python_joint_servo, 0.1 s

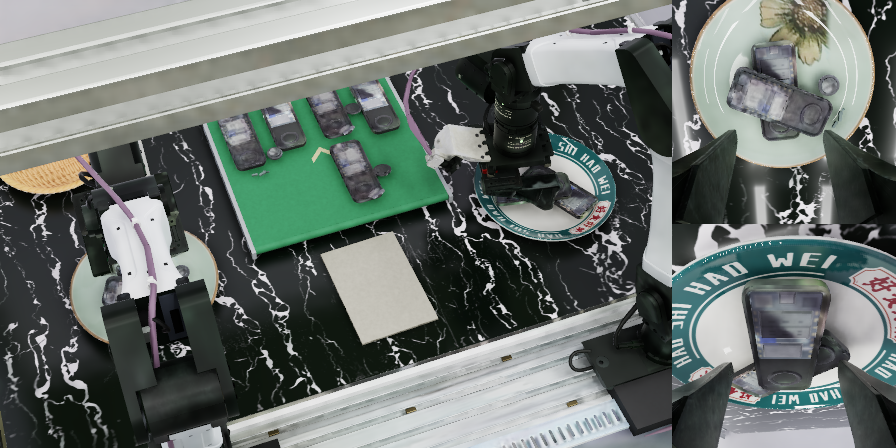R joints 17 104 66 -54 2 -60, 287 -258 42, -2 -6 -100, 97 -23 0, 74. L joints -1 71 49 -34 -1 -1, 291 307 118, 56 1 -83, 0 -100 0, 64. Camera -522 323 1198, 57 -20 -80, -33 -94 0
right.servo_j([0.293, 1.822, 1.160, -0.941, 0.041, -1.043])
right.gripper.move(0.074)
left.servo_j([-0.022, 1.244, 0.855, -0.590, -0.022, -0.016])
left.gripper.move(0.064)

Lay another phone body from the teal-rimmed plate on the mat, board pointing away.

right.servo_j([0.297, 1.852, 1.159, -0.915, 0.042, -1.021])
